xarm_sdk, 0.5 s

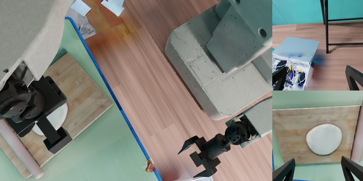R 724 -40 156, 1 0 -100, 99 12 1, 70. L 471 280 -231, 78 6 -62, -2 -99 -13, 89. Base. Camera 596 137 763, -11 -17 -98, -85 53 0
right.set_servo_cartesian([723.6, -40.0, 156.4, 179.7, 0.3, 97.0])
right.set_gripper_position(659)
left.set_servo_cartesian([470.9, 280.0, -230.6, -168.2, -50.6, -10.6])
left.set_gripper_position(845)
base.move(0.0, 0.0, 0.0)

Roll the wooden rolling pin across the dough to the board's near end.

right.set_servo_cartesian([723.5, -40.1, 156.5, 179.8, 0.3, 97.1])
right.set_gripper_position(660)
base.move(25.2, 0.0, 0.0)
